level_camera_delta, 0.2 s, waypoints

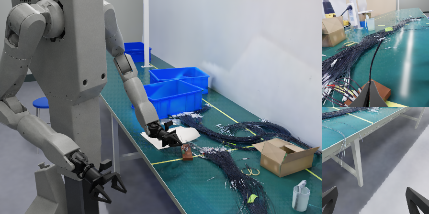R -167 799 1217, 78 37 -52, -54 -3 -84, 89. L 104 848 1762, 68 5 -73, -73 10 -67, 2. Base. Camera 915, 0 34 94, 100 0 0

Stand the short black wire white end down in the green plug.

R500499499500500500500 L502500502501501500498 B499500501
